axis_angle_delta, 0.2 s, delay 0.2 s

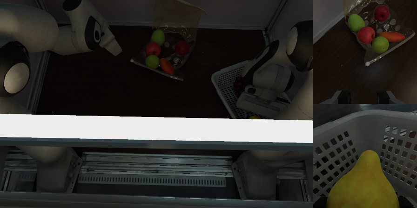R 186 -417 58, -68 20 -70, 40 91 -13, 65. L 445 207 236, 22 -30 -93, -81 -59 0, 27. Camera -298 19 1150, 45 -1 -89, 3 -100 2

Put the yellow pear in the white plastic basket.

right position: -0.2 0.8 -0.4; rotation: 0.96 -0.26 0.01 2.1; gripper: 6.0
left position: 0.0 0.0 0.0; gripper: 2.8
